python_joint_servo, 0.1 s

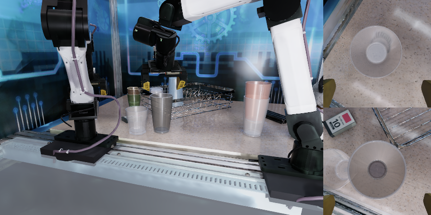R joints 78 107 95 -60 25 51, 153 93 176, 46 19 -86, 40 -91 2, 92. L joints 31 55 38 -46 1 -1, 194 423 118, 38 24 -89, 53 -85 0, 92. Camera -508 -101 294, 92 28 -27, 29 -96 0
right.servo_j([1.370, 1.876, 1.666, -1.053, 0.438, 0.883])
right.gripper.move(0.092)
left.servo_j([0.546, 0.954, 0.656, -0.797, 0.009, -0.020])
left.gripper.move(0.092)

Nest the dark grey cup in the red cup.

right.servo_j([1.357, 1.893, 1.616, -0.985, 0.430, 0.869])
right.gripper.move(0.093)
left.gripper.move(0.093)
